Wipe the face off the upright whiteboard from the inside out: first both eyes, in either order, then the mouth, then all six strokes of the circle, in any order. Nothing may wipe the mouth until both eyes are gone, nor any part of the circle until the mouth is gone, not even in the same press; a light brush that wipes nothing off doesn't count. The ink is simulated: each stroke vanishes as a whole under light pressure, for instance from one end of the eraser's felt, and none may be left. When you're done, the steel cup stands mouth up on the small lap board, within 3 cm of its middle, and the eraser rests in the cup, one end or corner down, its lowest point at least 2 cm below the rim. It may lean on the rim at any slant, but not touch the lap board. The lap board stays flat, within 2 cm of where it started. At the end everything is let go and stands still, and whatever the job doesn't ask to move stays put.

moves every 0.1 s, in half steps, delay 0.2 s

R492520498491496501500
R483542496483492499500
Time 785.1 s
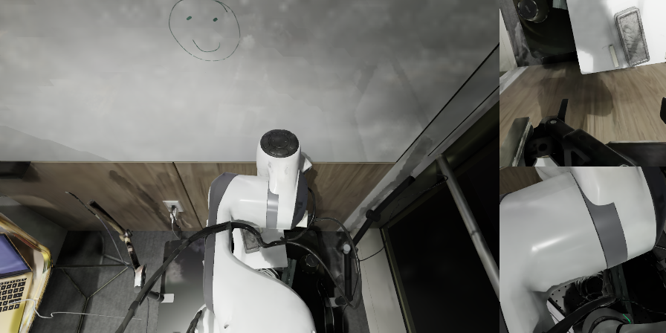C558 R515683335505599510401504510088e497594212

R465588493464482499500
R451626490448474499500
R443652491435470498500
R439664496428468498500
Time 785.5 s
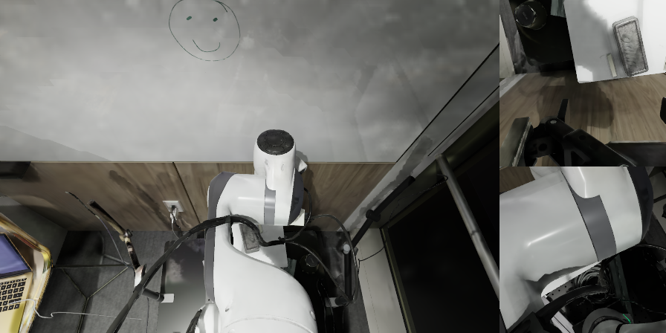C558 R511692333504600499400504505088e498590221

R439666505426466499500
R439668507425466500500
R445650510432470500500
R451632512441474499500
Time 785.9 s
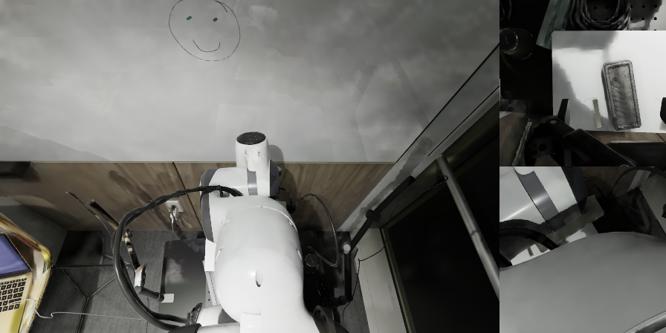C558 R502715329509594467401505487088e499584252

R469584515460482499500
R484542517477488500500
R498508515488492500500
R503486512496494500500
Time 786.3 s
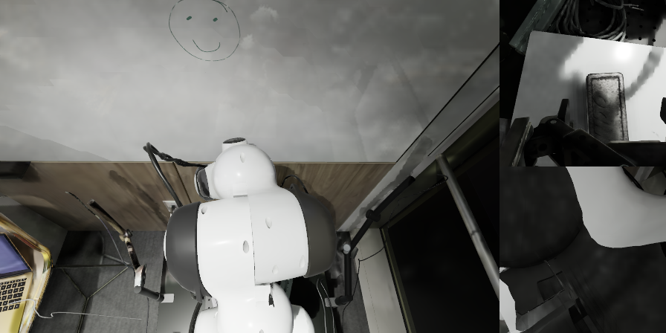C558 R496733330513584447403500477088e498587282

R504480507
R504482502
R504486500
R503490498
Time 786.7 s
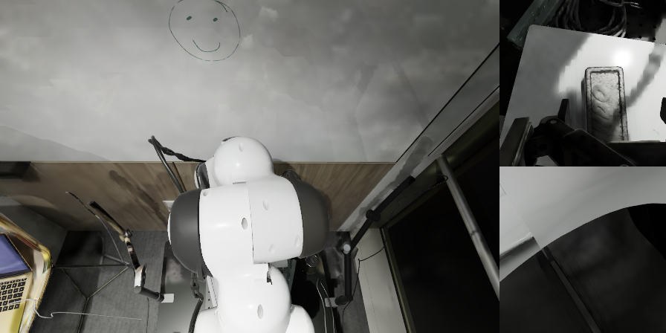C558 R496733331513583445403499476088e497589286

R503494498
hold
hold
R500502496
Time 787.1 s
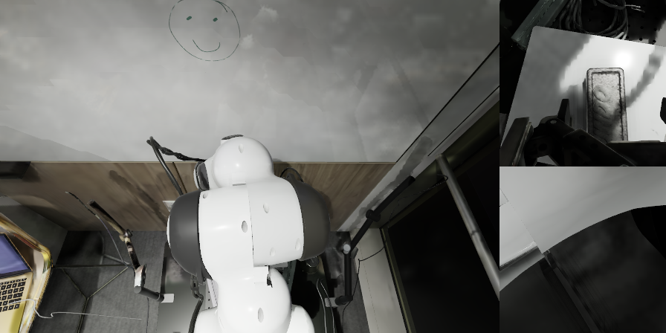C558 R496731331514583445403500475088e497589286

R500502496
R500502496
R501502497
hold
hold
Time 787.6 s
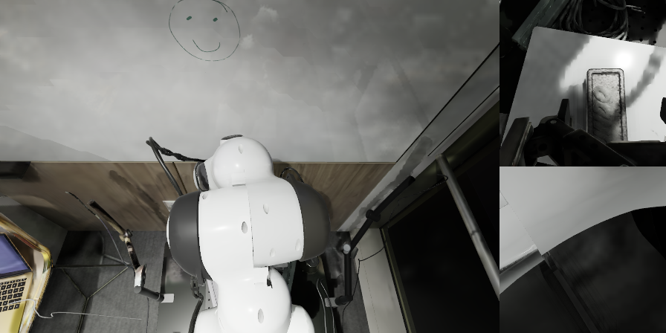C558 R496731331514582445403500474088e497589285

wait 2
R501510502
R501520502
R501542502501502502500
R500564504
R500574504
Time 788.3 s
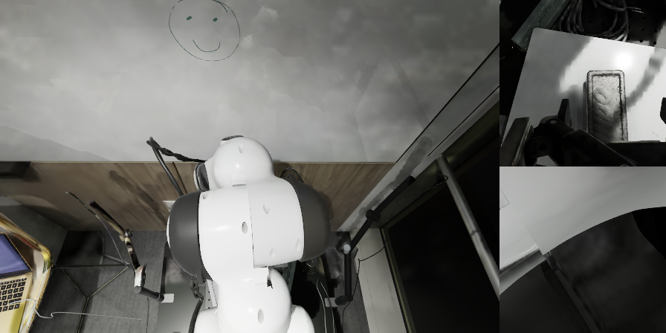C558 R496732331514583445403499475088e497589286

R499578506498502501500
R500572507498502501490
R501564509498502501490
R502554511498502501489
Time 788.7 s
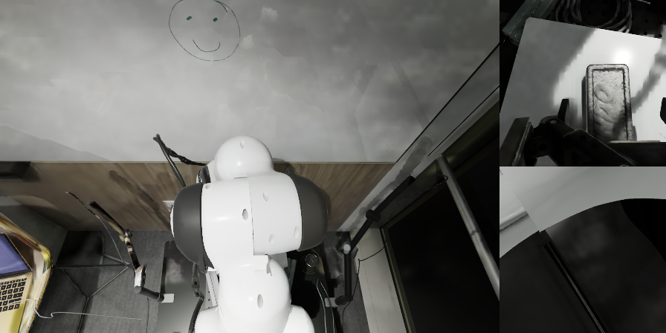C558 R496741330513583446403498475085e497591291

R501546513
R502534515
R501526516
R501520516
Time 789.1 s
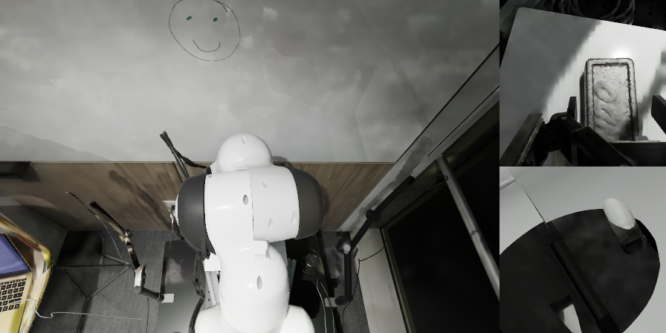C558 R496746329512583445403497475074e498593295

R502516515
R502516515
R502516515
R503516512
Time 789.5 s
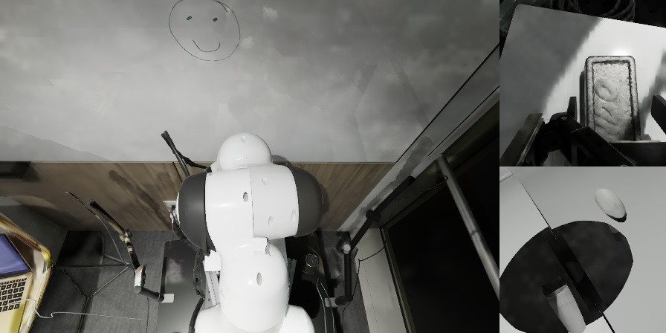C558 R496746330512583445403497475074e498594296

R503512508
R503508505
R502502503
R501498502
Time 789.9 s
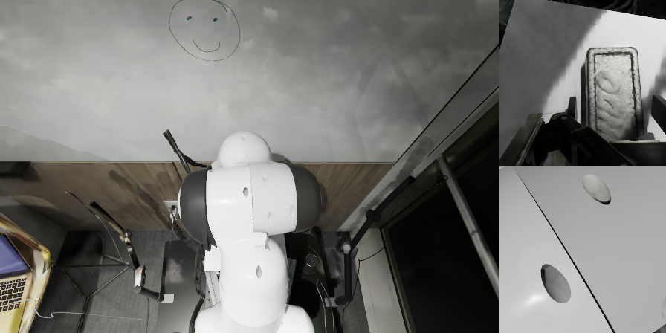C558 R496748331511583445403497476074e498595298

hold
R499496498
R498496497
R498496497
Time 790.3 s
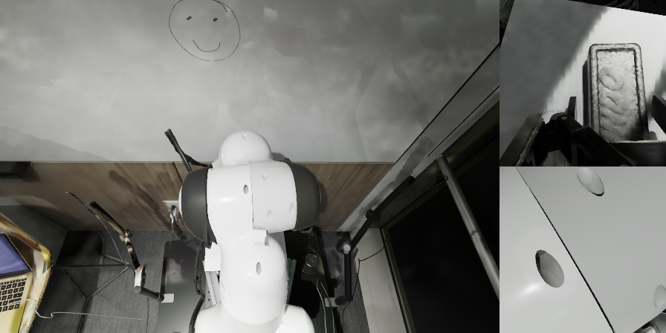C558 R496749331512583445403498476074e497596299

R500496496
R500496496
R500496496
R500496496
R501496497
R501496497502500499460
R501496497502500499460
R501496497500500500460
R501498497500500500460
R501500497500500500460
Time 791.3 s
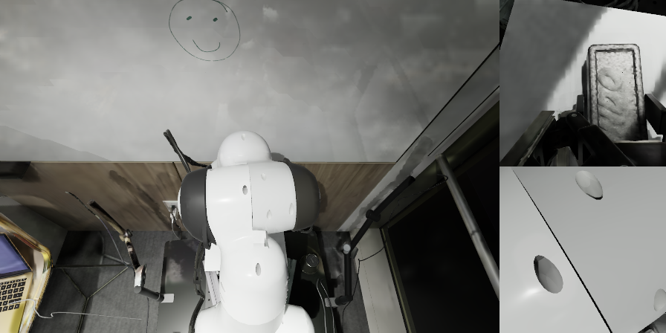C558 R496748331512583445403498476051e497595298

R501502497500500500460
R500502500500500500460
hold
hold
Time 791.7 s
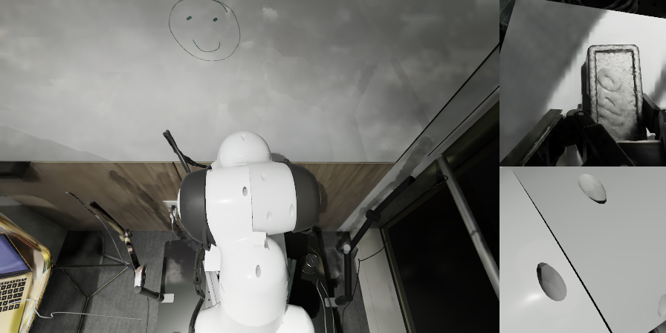C558 R496748331512583445403498476051e497595298

R499488503
R499474503
R497440507503500501490
R493408507506500501490
R479368523520502502490
R461342536534502505490
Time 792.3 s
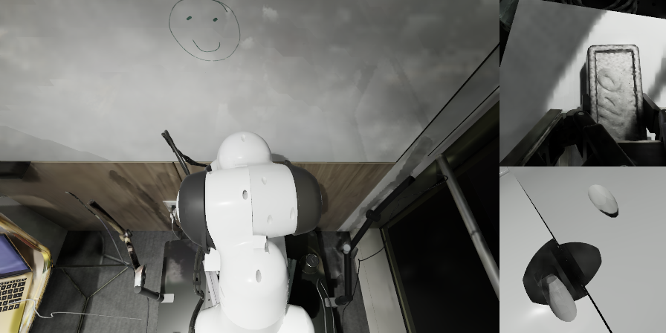C558 R497744333512584446403499476051e497592292

R445320548547504508490
R434310548554506511490
R431306548560506512490
R434310546564508512490
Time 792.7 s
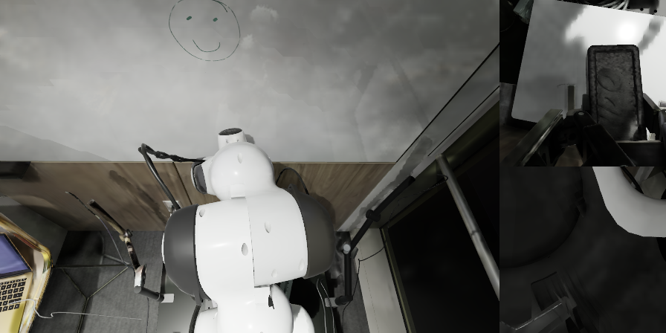C558 R492721343511593466403503476051e498585272

R437314546570508513490
R440320547575508515490
R443322545582508515490
R446324543585508515490
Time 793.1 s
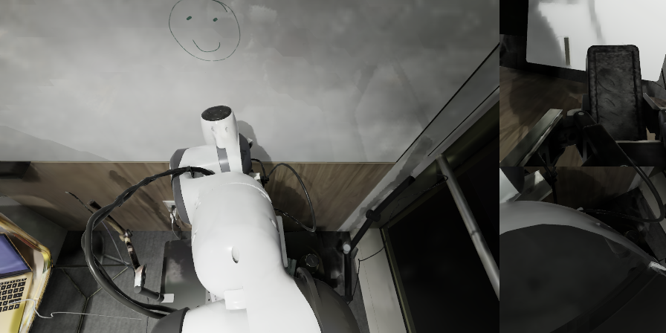C558 R483692354506600500402506480051e499584243

R452324540587508514490
R456324539588508513490
R460324539586506513490
R469326541582506510490
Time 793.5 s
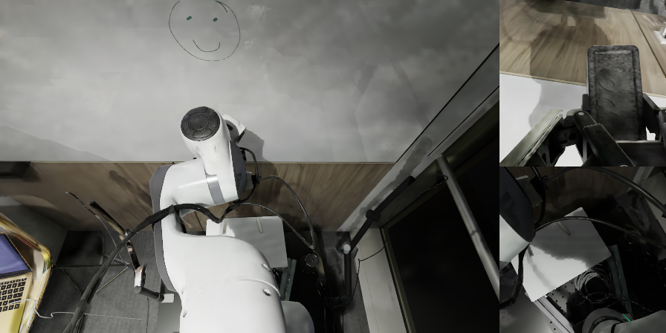C558 R476664363500590544401507487051e501591219

R478326544576508509490
R487326551572510507490
R492328555566510504490
R492328559560510502490
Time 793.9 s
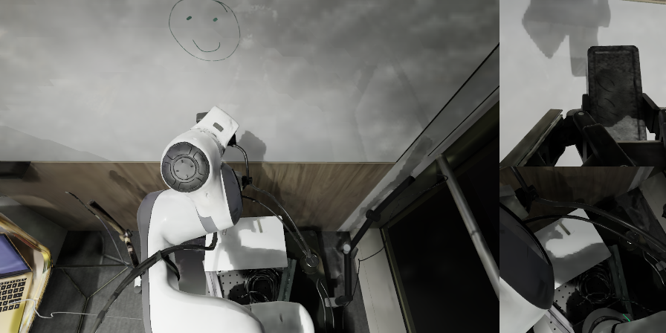C558 R470635369495562578400503491051e498598206

R492328564555508501490
R493322568552508503490
R492318574549508503490
R490318582549508503490
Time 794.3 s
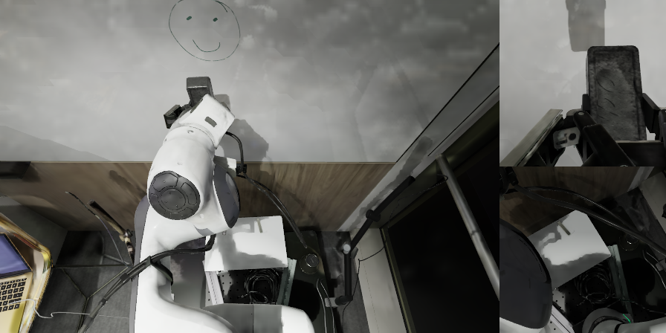C558 R469609374496533594400502495051e490600204

R489340580542506502490
R490364579534506502490
R491414565520504502490
R494452551508502502490
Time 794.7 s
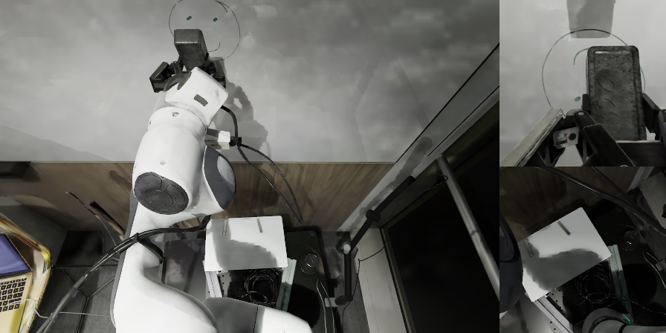C558 R468584381499509600400501499051e480599209

R494480539
R496490531
R496494528
R496496528
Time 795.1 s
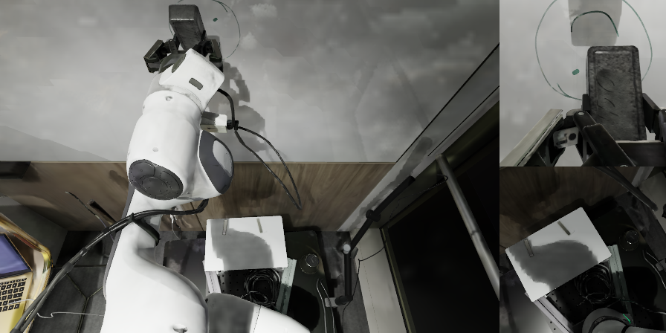C558 R467578383500505600400500500051e476597214

R498496527
R499498522
R501498513
R500498504
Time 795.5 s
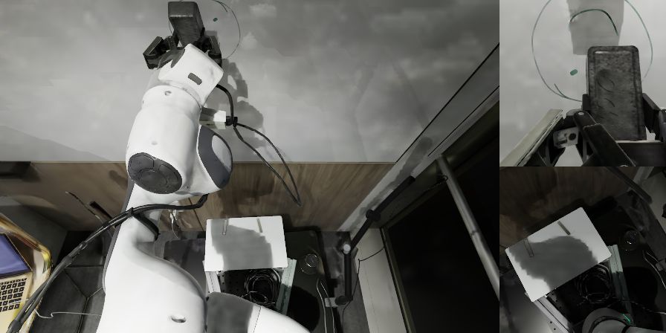C558 R467578386500505600400500500051e476596216

hold
R499500494
R500500493
R500500493
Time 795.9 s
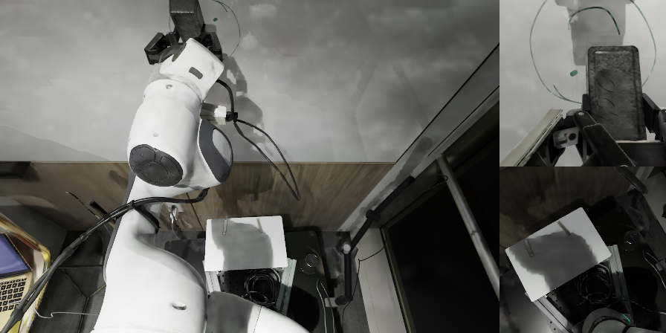C558 R467577388500505600400500500051e476595218

R501500494
R501502494
R501502494
R502504496
R502504496
R502506496
R503506498
R503506498
R502504499
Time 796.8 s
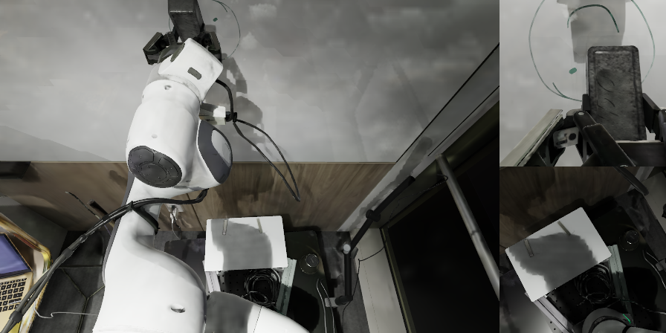C558 R467577387500505600400500500051e476595217

hold
hold
hold
R500496507
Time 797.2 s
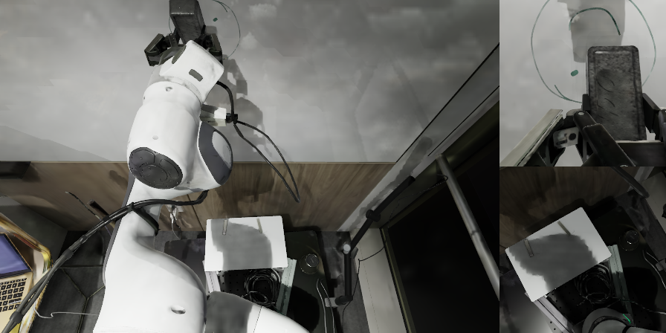C558 R467578387500505600400500500051e475595218

R501496516499502498490
R501492532499504498490
R505486549497506499490
R504482559497506499490
R504480563
R501478558
R498476550
